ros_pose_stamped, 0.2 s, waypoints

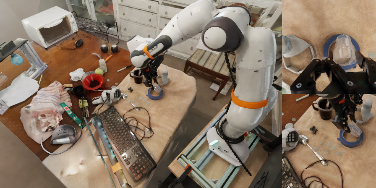R 488 43 86, -45 -16 -88, -34 94 1, 50. Camera 37 560 888, 45 -40 -80, -66 -75 0
pose: {position: {x: 0.4879, y: 0.0427, z: 0.0863}, orientation: {x: 0.168, y: -0.955, z: 0.039, w: 0.241}}
gripper: {position: 0.0501}

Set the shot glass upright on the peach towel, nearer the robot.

pose: {position: {x: 0.4495, y: 0.0216, z: 0.1168}, orientation: {x: 0.243, y: -0.955, z: 0.004, w: 0.170}}
gripper: {position: 0.0105}
